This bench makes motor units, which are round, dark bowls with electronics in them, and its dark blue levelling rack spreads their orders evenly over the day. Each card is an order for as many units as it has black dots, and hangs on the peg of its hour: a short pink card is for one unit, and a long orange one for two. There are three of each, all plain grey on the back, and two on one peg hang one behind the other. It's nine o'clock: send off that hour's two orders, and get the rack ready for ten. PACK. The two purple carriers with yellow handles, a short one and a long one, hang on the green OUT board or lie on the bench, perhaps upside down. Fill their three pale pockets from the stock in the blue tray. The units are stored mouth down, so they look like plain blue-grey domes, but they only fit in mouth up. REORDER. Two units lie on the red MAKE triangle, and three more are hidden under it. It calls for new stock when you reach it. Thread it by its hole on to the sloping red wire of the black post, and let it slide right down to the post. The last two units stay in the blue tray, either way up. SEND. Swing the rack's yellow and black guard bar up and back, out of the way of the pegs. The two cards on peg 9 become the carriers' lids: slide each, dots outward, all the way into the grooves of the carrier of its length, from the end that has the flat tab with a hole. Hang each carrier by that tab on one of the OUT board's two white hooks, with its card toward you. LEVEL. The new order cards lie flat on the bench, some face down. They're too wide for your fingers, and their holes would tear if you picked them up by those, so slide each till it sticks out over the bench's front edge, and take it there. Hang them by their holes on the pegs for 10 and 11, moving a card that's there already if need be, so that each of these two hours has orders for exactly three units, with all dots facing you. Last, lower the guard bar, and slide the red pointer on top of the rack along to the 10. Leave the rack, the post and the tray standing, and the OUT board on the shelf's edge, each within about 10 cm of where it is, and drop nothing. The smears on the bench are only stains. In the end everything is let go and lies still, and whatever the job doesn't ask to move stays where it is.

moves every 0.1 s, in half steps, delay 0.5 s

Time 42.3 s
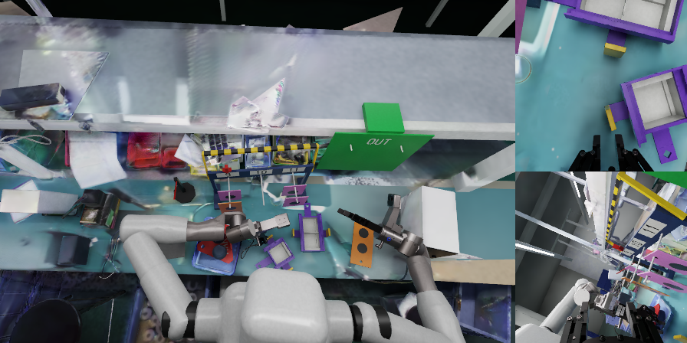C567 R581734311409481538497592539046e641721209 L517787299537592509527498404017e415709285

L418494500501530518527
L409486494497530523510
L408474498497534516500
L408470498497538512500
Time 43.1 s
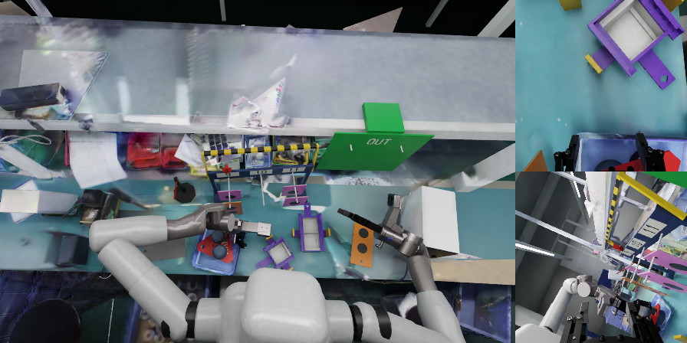C567 R581734311409481538497592539046e641721209 L496785297529595494483499401069e405690276

L444514509507534505500
L463512506505522504500
L482506501502510501500e493512491
L494502500e494512493
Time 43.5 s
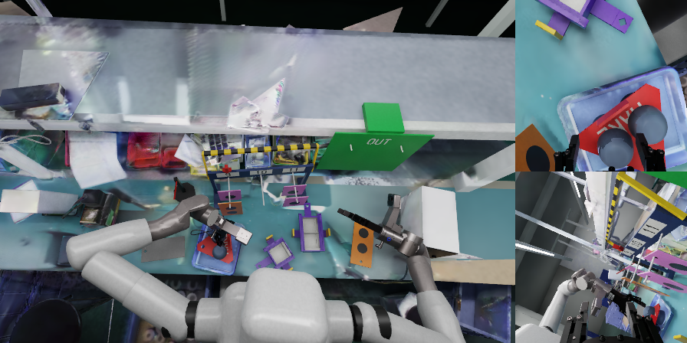C567 R581734311409481538497592539046e641721209 L477781297521597486450498413069e399685267

hold
hold
hold
hold
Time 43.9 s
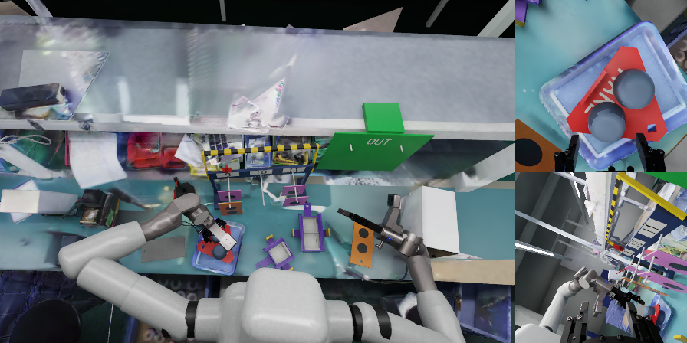C567 R581734311409481538497592539046e641721209 L467783298514598487432500427069e396685262

L500520500
L502540501
L502548494
L503546493
L502540494e502526510
L502534494e501528507
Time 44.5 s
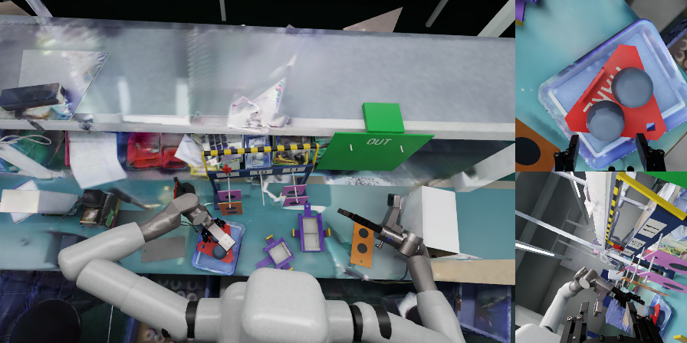C567 R581734311409481538497592539046e641721209 L466784299515598487432501427069e396686262

L504518495500500500478
L502506496500500500478
L503500499500500500486
L503500499500500500488
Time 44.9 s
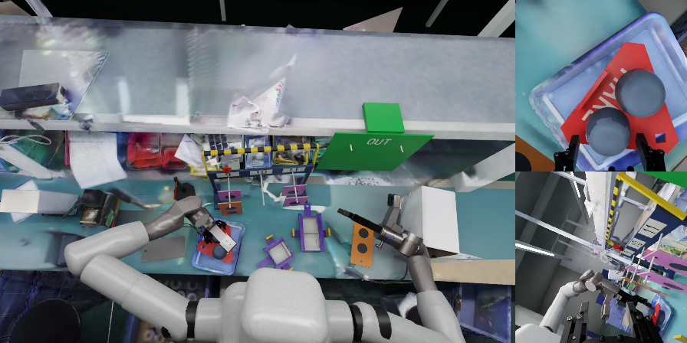C567 R581734311409481538497592539046e641721209 L467792299515598487432501427069e397688265

L502500501500500500488
L503500499500500500488
R477508493499498502500 L503476499
R454518485500496504500 L503450499
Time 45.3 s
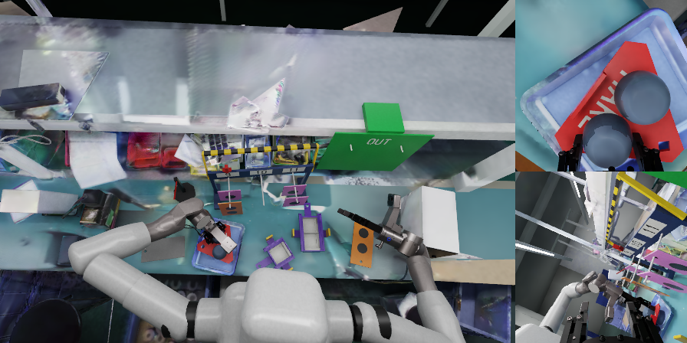C567 R581734311409481538497592539046e641722209 L467795298514598487432500427060e397691265

R419530470502490510516 L524428506502496486490
R396538463504488510516 L545420506499492471490
R385540458504488512518e469562502 L567430506498490458490
R384538460503488514510e456574501 L581442508498486447490
R389534464503488514506 L587450504495484444490
R395532467504488512500 L585452503495484446490
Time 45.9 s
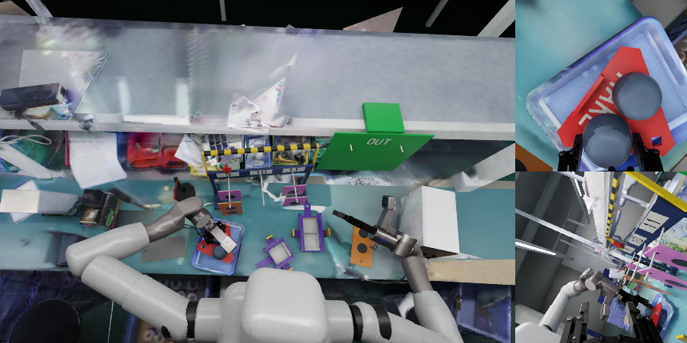C567 R575737309409479536495592539048e640724209 L468789297516598486432500427060e396690263

R421524476502492510500 L584452501494486448490e494532484
R444516483501494507500 L585452499493486445490e497534492
R474508494 L585454499493484445490
R492500499 L583456498492486447490
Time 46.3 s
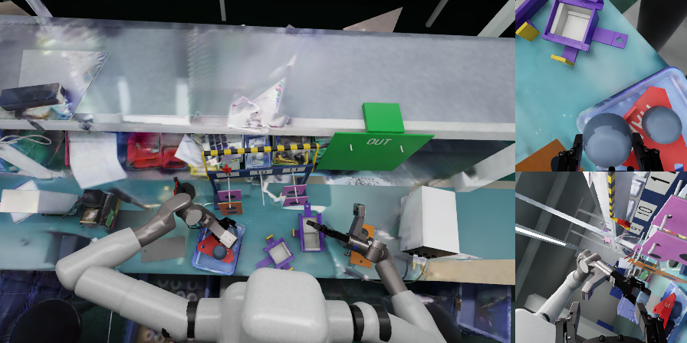C567 R553747301408472528485591539068e634735210 L484775298548587486441520421060e392692256

L587456495493488445490
L587458493493488445490
L579464492490488450490e522554535
L573468492492490458490e525562534
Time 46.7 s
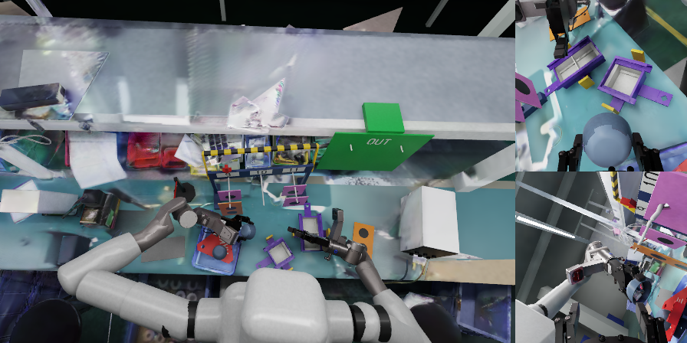C567 R538752296408467522478589540069e628743211 L502764298580560491462537415060e392697254

L554474495494494467490
L537484494496498479490
L517494501498498490490
L505498498
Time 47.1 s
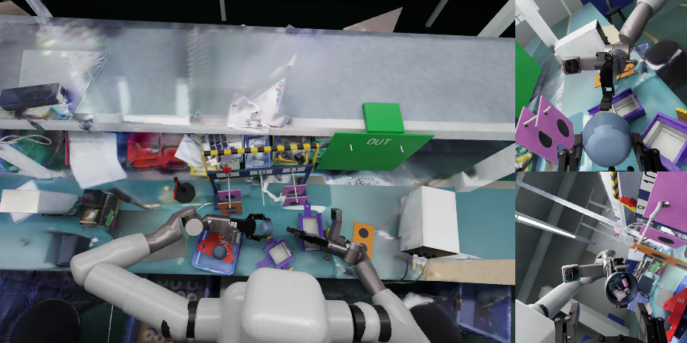C567 R538752296408467522478589540069e627744212 L520753299597523498488544411060e394703260

hold
hold
hold
R488494504
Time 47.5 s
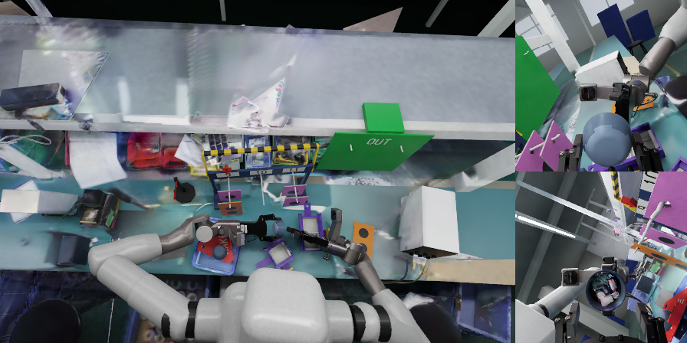C567 R538752296408467522478589540069e627744212 L530748298600503502501542409060e398711265

R474488506
R469484507501502503500
R474486506
R479490504
R483490504
R485492505
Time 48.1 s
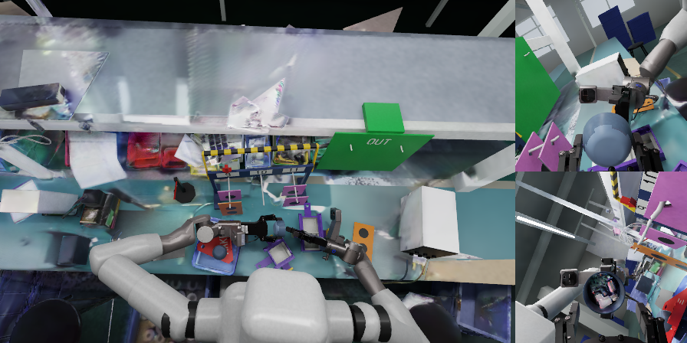C567 R536751296408467523478589540069e626745212 L530748298600502502501542409060e398712265

R485492505
R492496503500498500478
R497498501500498500478
R500500500500500500486
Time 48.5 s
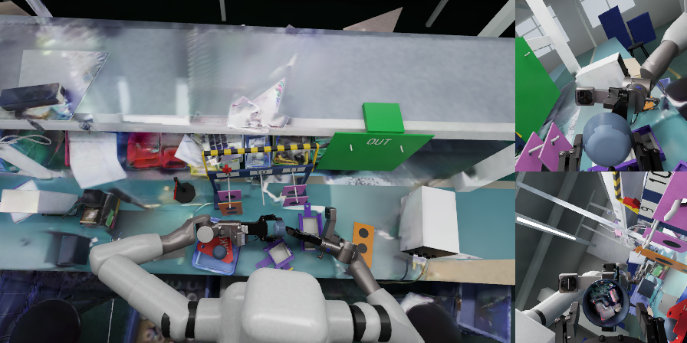C567 R531749297409466523477589540069e624747212 L530748298600502502501542409060e398712265

R500500500500500500487
R500500500500500500487
R500500500500500500487
L500502500500500500514
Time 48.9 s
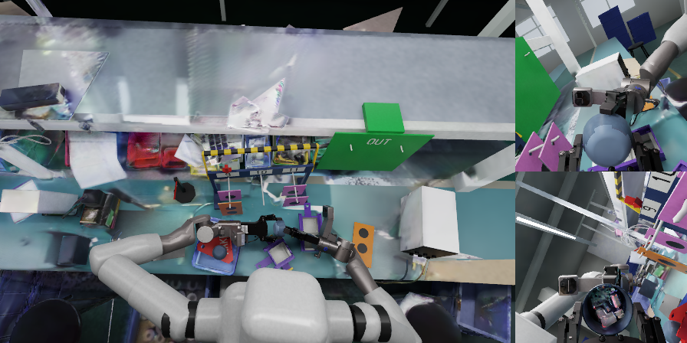C567 R529748298409466523477589540062e623748213 L530748298600502502501542409060e398712265

L500502500500500500511
L477500499500500500508
L451500499
R521510496502500496490 L422518495499502517500
R542520494503498493490 L409534490499508532500
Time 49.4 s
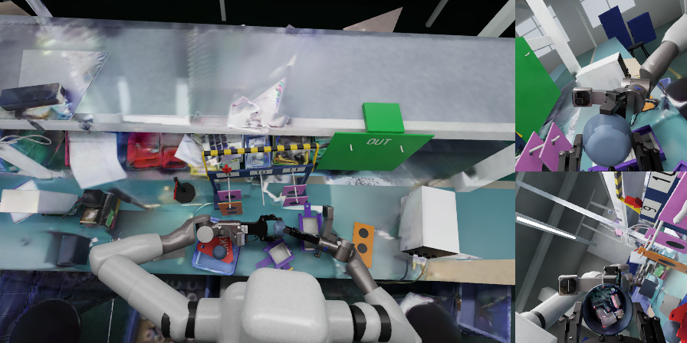C567 R529748298409466523477589540061e623748213 L530748298600502502501542409061e398711265

R546536504513492473490 L406544487501510544500
R540542513523484455490 L410552486502512553500e477470432
R539538521529482447490 L412552483501514555500
R538536523531482448490 L414548483502514553500
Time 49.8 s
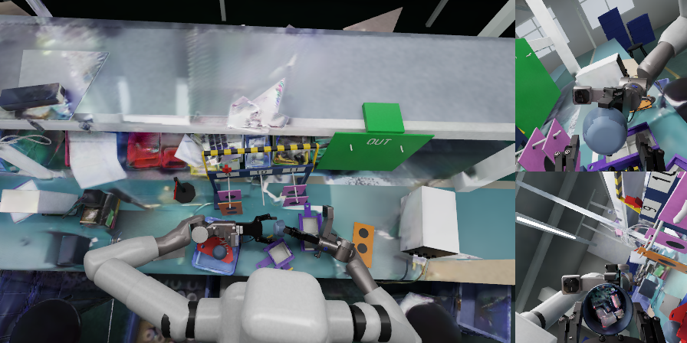C567 R529748298409466522477588541061e624748213 L524749297600504501499542409069e396709260

R538536523531482448490 L414550483503516555500
R538536523530482450490 L413548485503516555500
R539534521530482450490 L416548484502514553500
R538534523530482450490 L416550482502514553500
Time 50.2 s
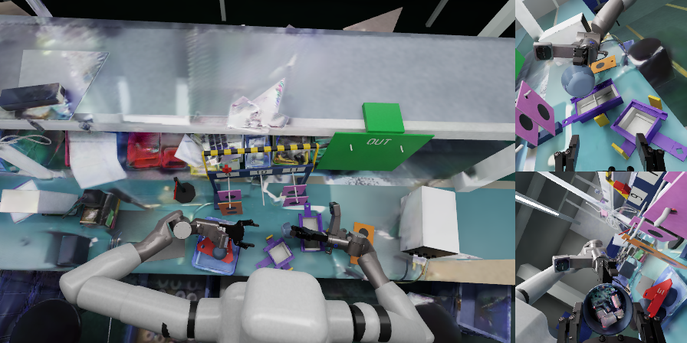C567 R537756298402485512493587549061e631742218 L505760292592537491477537410069e390702247

R536532522530482450490 L425544483501514548500
R536530522530482450490 L433538485501514544500
R536530522530480450490 L454528490500510530500
R536530522530480450490 L472518490500506520500
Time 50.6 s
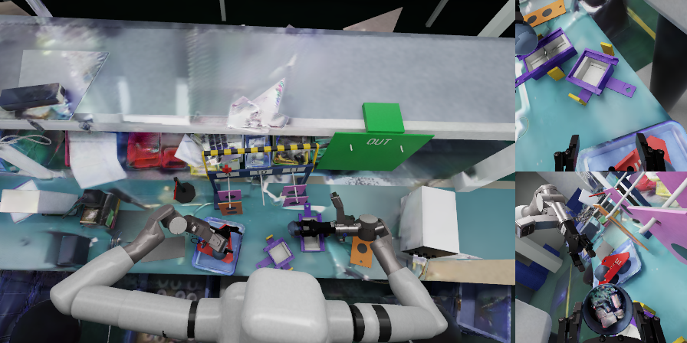C567 R545765301402522499516573567061e637734228 L486772287568571481453522414069e388699242

R535530521530482450490 L485510494500504511500
R533530520529482451490
R533530520528480453490
R532528518526480453490
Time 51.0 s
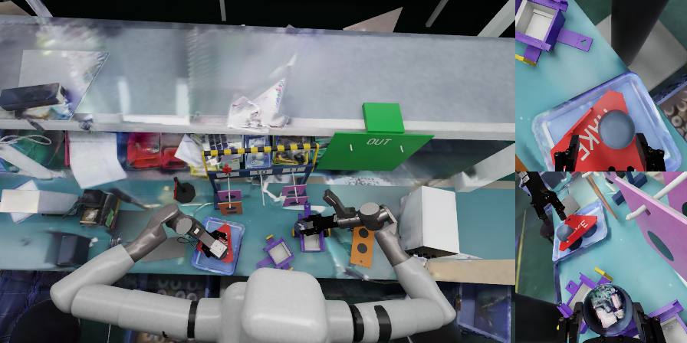C567 R553773305418557495529549582061e640727235 L471781284539589477441505420069e389699243

R522520514521486465490
R511510509514490478490
R507506505507496488490
hold
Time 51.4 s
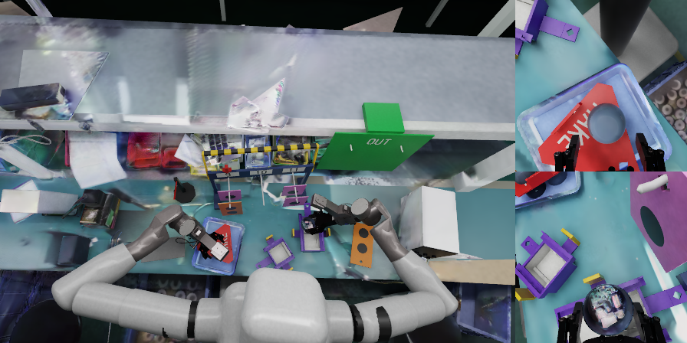C567 R561781309445583501530519593061e641724241 L468783283532591476439501421069e389699245

hold
hold
hold
R499514502
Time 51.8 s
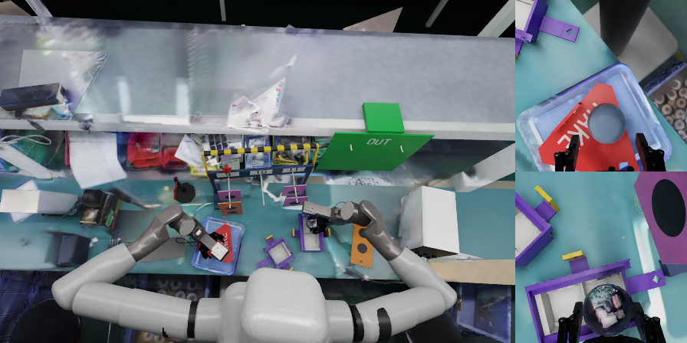C567 R566786312465593508524501597061e641723244 L468783283532592476439501421069e389699245

R502530501
R503536497
R502534496
R501526498
R501522498
R503520499
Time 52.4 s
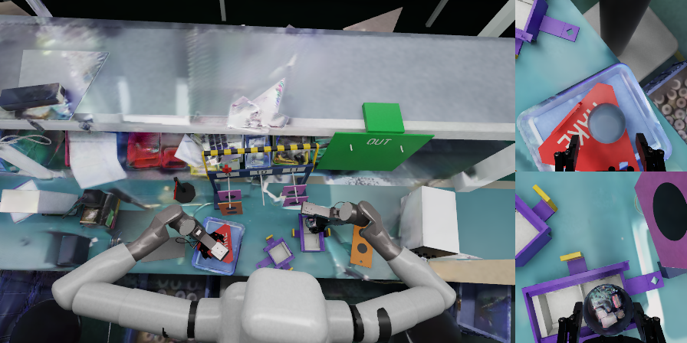C567 R566787312465593509523499597061e640723245 L468783283532592476439500421069e389699245

R501518498
R501512498
R501506498
hold
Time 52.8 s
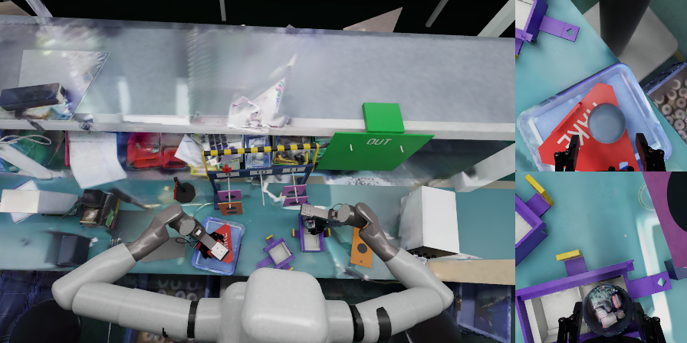C567 R566793312465593509523499597061e640725244 L468783283532592476439500421069e389699245

hold
hold
R502502501500500500514
R502500501500500500510
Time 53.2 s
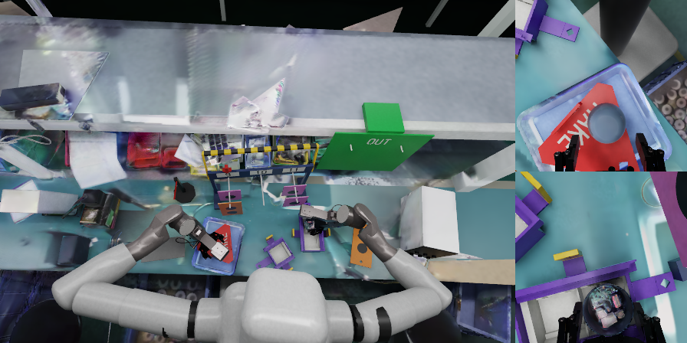C567 R566795312465593509523499597061e639726244 L468783283532592476439500421069e389699245

R502478501500500500508
R500456500
R498446504
R498450504
R501470503
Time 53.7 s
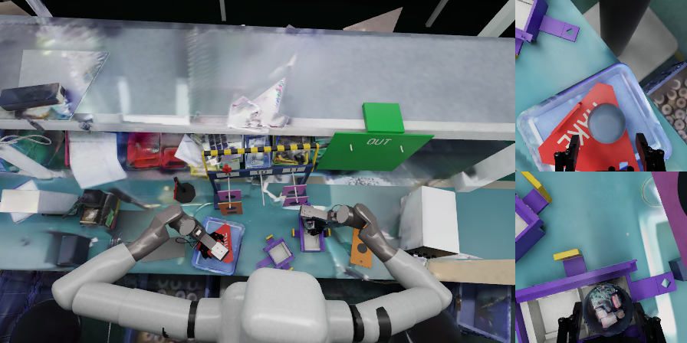C567 R566795312465593509523500597065e640726244 L468783283532592476439500421069e389699245

R501488503
hold
R498496499
R498496499
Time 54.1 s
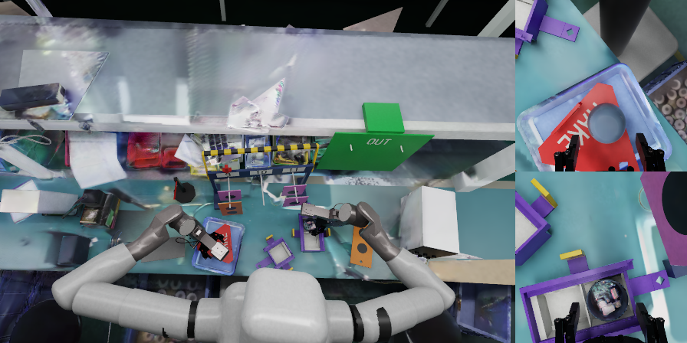C567 R566788312465593508523500597069e640724244 L468783283532592476439500421069e389699245

hold
hold
hold
L503518497
L509538495
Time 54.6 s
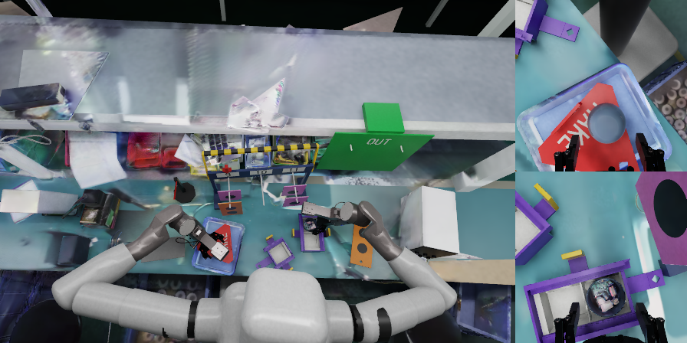C567 R566786312465593509523500597069e641723244 L468783283532592476439500421069e389699245

L508548490
L507548488
L506540490
L504532491
L502520494500500500479
L502508496500500500479
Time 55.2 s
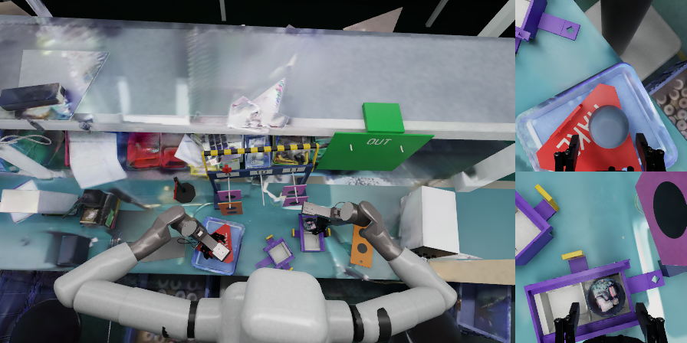C567 R566785312465593509523500597069e641723244 L469788283532592476439501421069e389699246

L501502498500500500486
L501502498500500500488
L501502498500500500488
L501502498500500500488
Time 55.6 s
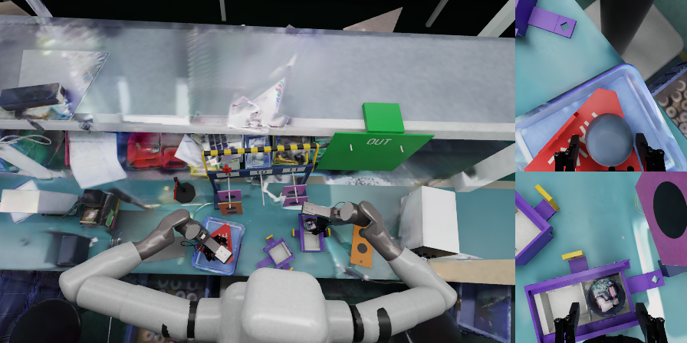C567 R566785312465593509523500597069e641723244 L470795282532592476439501421066e390701249

R491490496494502510500 L501472498
R480478490487504521500 L501444498
R473466487479510535500 L523420512504496480490
R465456481474512547500 L544412519508492464490
R465452481470514550500 L560420523509488452490
R465454479470514550500 L573426522511486444490
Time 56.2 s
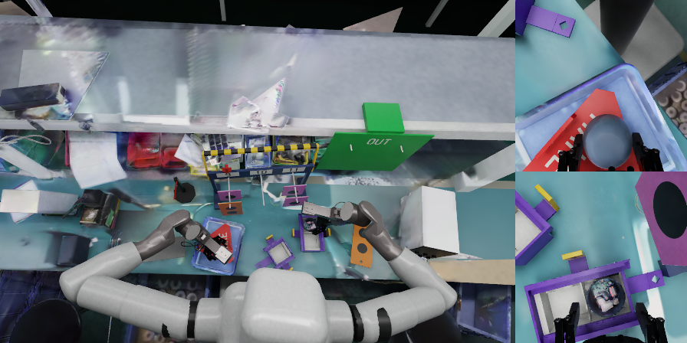C567 R565785312464593508523501597069e641723244 L470794281532592475439500421060e390701248

R463454480470512550500e503502482 L571432521510486441490
R462454477468512550500e501502483 L571436517507486442490
R465456479468514550500 L571438517507486442490
R464456478470514550500 L573436513507486442490
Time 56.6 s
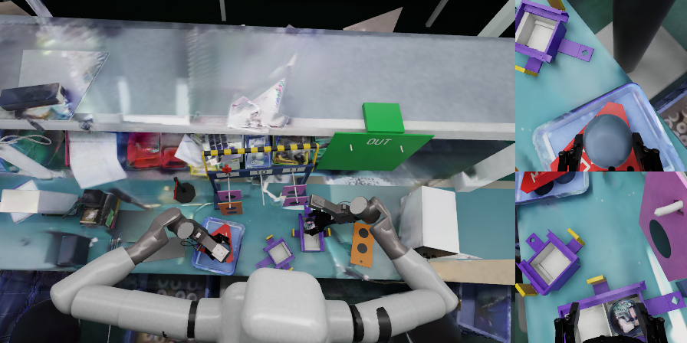C567 R558776308439579497525523594069e641723242 L477779282549585478443512419060e388699242

R462458477470512550500 L571438512505488441490
R461456475468512550500 L572440511505490441490
R461454475468512551500 L568446509505490448490
R458454476469512552500 L565450506504490450490e516554546
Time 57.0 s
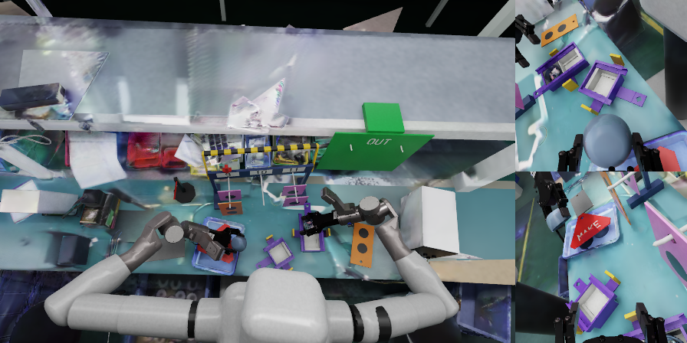C567 R549764303413549489518552584069e641725238 L494764287582557491462540417060e388698237

R458456476470510550500 L562450507505492452490e522568546
R461456475471510549500 L559450510503490451490
R471468481478508536500 L545460506502494464490
R478480484484506523500 L533474503502496475490
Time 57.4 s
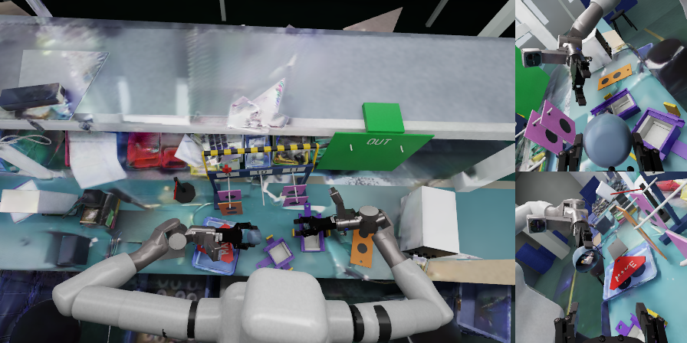C567 R541752299401511491501572569069e639731233 L508750291598518502492556417060e389702243

R490490494491504511500 L516486504501498487490
R495500496 L504496500
L500498500
hold
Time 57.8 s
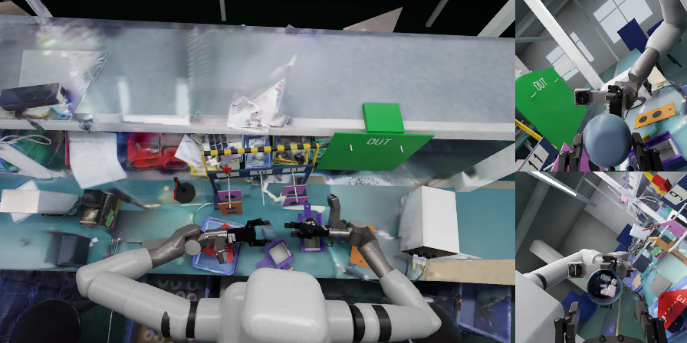C567 R534742295403475499479581555069e634738226 L520739293598484509517558420060e393713252

hold
R485498500
R470494500
R468488499
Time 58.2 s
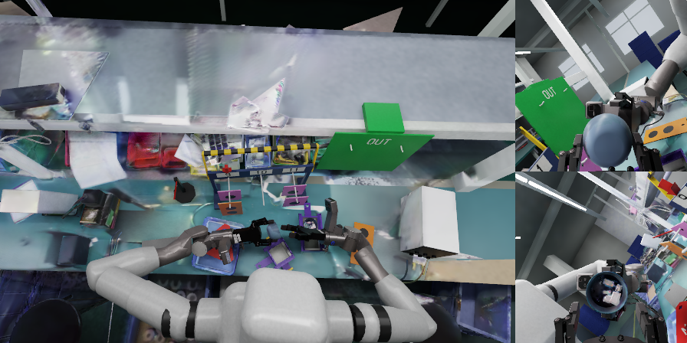C567 R532740294406467503473582551069e632741224 L524737294597476510522556420060e395718255

R474486500
R478488500
R481490499
R483492499
R485492500
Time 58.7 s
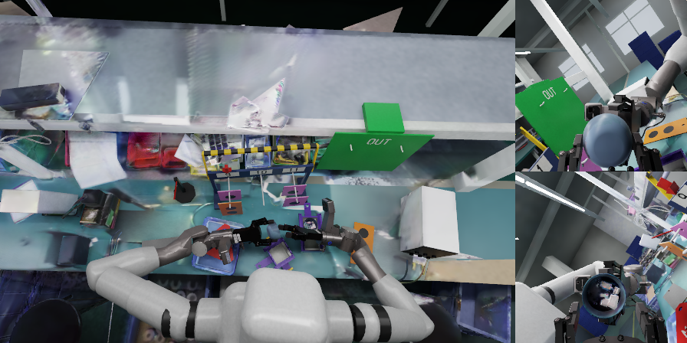C567 R528740294405468504474582550069e631742224 L524737294597476510522557421060e395718255

R489494500499498502478
R496498498499498502478
R500500500500500500486
R500502500500500500487
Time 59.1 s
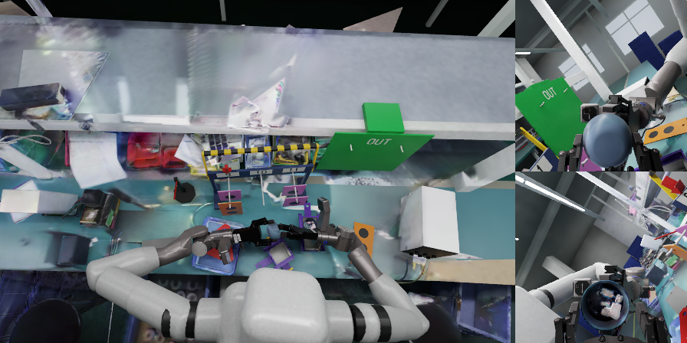C567 R524738294405468504474582550069e629744224 L524736294597476510522557421060e395718255

R500502500500500500487
R499502502501500498487
L500500500500500500514
L500500500500500500511
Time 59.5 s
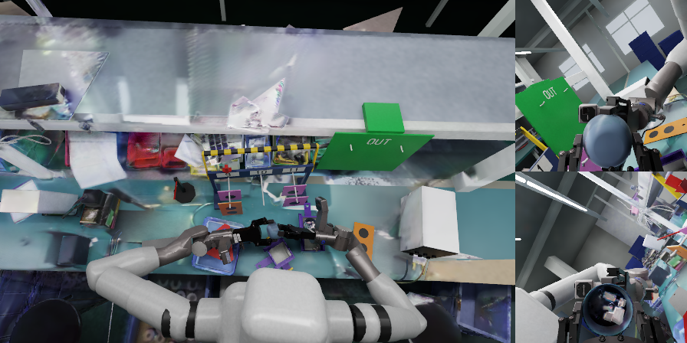C567 R522737294406467503473582550061e628745225 L523737294597476510522556421060e395718255

L475508498500500500508
L450514496
R521508496501502498490 L439534500506504518500
R544518494503502497490 L440546499510510532500
R555534484520504478490 L448544504515514541500
R556544476533506462490 L458544506517516548500
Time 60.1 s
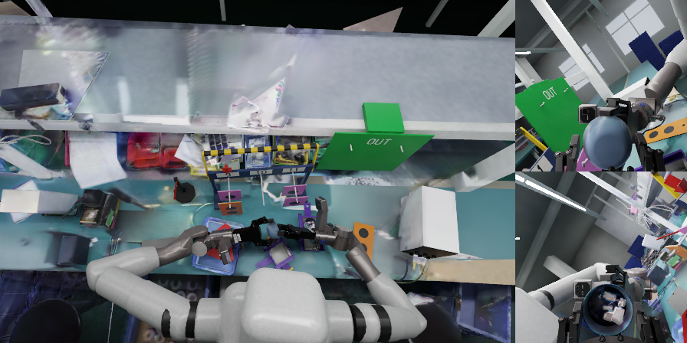C567 R522737294406467503473582550061e628745225 L523736293597476510522557421068e395717255

R556536469541500459490 L463542511520518552465
R557532468541494459490 L462540508520518550465
R553524472542488461490 L464538509520518550472e496490490
R548522474541484463490e531418509 L464540509520520550489
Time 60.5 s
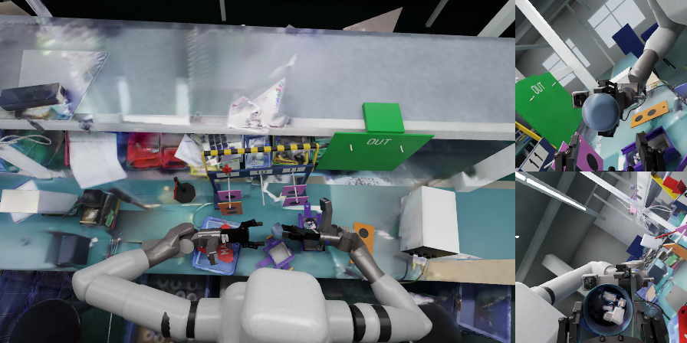C567 R528740293404471503477581554061e632741224 L512743291599490502508563422069e391710249

R539520479541480463490e522426514 L465538507520520550500
R533518483540478462490 L467540506520520550500
R527520487538476462490 L470538505520520550500
R522524488539476460490 L470538505518520549500
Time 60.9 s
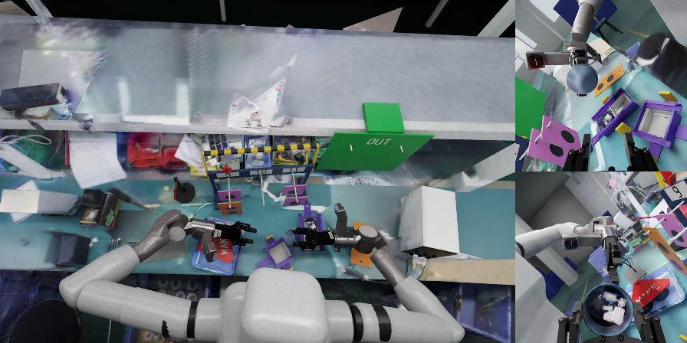C567 R539747288400499498497564576061e642723222 L504754291595528489472568432038e389704246

R518528493536474461490 L470536505518520549500
R516528494533474462490 L470538505520522550500
R520540498533470457490e498398562 L471538501518522549500e521514552
R517538505531468461490e486382579 L472540499518522549500e528514557
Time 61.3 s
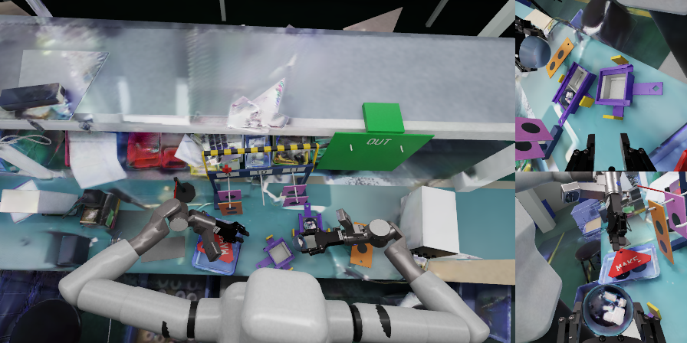C567 R547751285405528488500539592061e647708225 L496764291576563482438559448030e390703248

R526554505526462459490 L475540498517522546500
R526560506523460462490 L473538497516520546500
R532568516519454465490 L479528498511516535500
R536572522516450468490e461486594 L488520497507512525500
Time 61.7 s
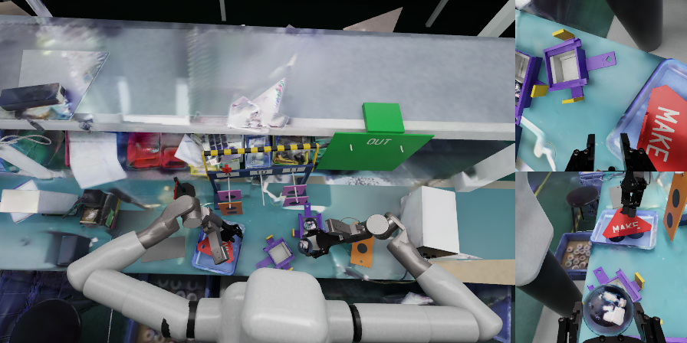C567 R552758284420558483490515598061e647697232 L488773292544588483413536465030e393704257

R539574527513452475490e469518580 L493510501504506512500
R533570525508456486490 L497502501
R527552518504468491490 Le503466508
R518536514503478493490 Le505460509
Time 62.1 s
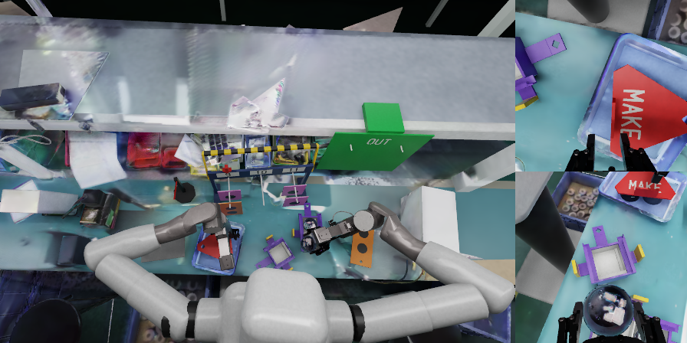C567 R557769287444580479466500594061e642677249 L482781292510599491402508481030e399705268

R507518505502488496490e503528508 L494500504
R500508500e504516502
hold
hold
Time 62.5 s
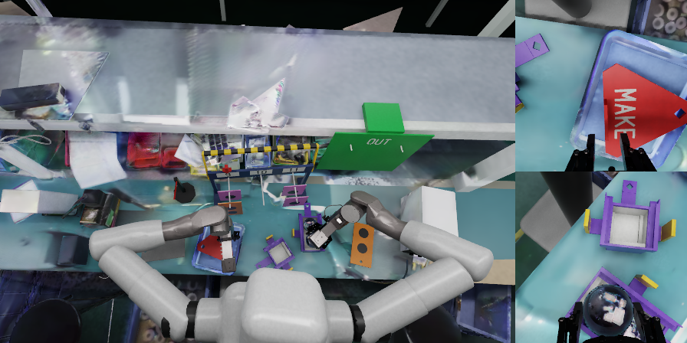C567 R565782293466590473437499577061e636676264 L481783292502600492401501485030e402700274

hold
hold
hold
hold
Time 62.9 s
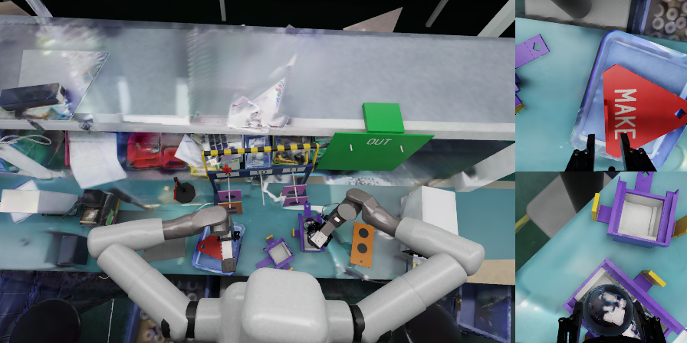C567 R567786294470591472431500572061e635680267 L481783292502600493401500485030e403697274

hold
R499514502
R499530502
R500534500e505538504
